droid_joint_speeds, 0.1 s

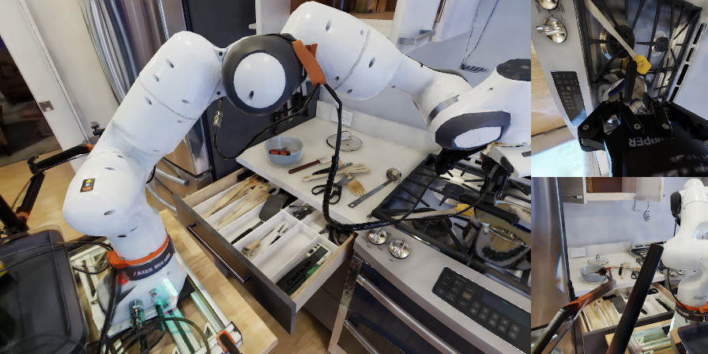R joints -28 43 -11 -74 24 140 38, 705 -473 220, 41 -14 -90, 91 8 41, 45. Camera -36 -496 639, 52 63 -58, 76 -65 -2

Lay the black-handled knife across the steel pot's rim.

done
